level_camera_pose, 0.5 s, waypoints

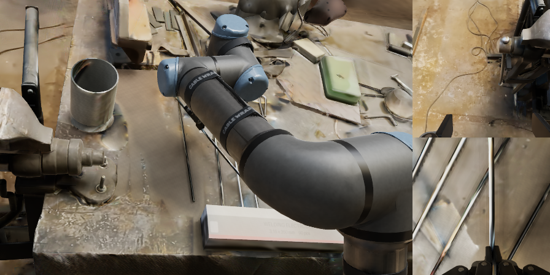R 177 829 804, 0 100 0, -82 0 -58, 6. L -437 499 292, -12 87 47, 98 2 21, 88. Camera 881, 17 73 67, 97 -23 0
R544707451500600500418500442006 L391625323488587547598502521088

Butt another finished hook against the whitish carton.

R555708452500600500468500405000
